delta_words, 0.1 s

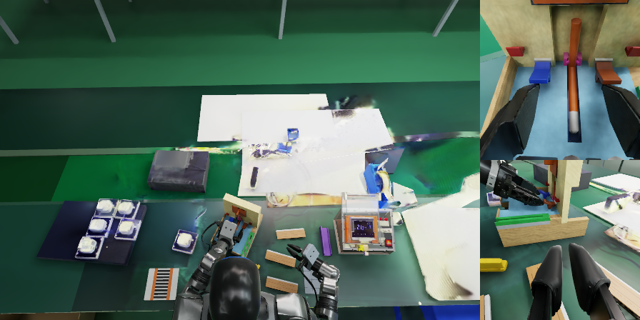R 176 1053 330, -77 19 61, 61 -4 79, 8. L -31 1098 427, 35 49 80, 92 1 -40, 57. Camera 1178, -1 82 57, 100 1 0

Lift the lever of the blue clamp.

R right 6 up 2 near 2 tipaway 1 open 1 L right 5 up 15 away 7 tipaway 1 cw 1 tipright 1 open 1
